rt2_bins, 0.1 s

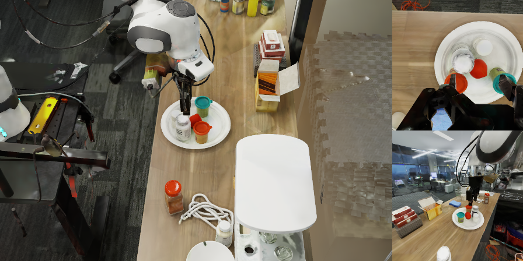R 597 -25 124, 2 0 -100, -1 100 0, 63. Camera 684 -959 1147, -4 63 -77, 100 6 0

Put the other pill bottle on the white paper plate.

0 127 139 128 128 128 128 60
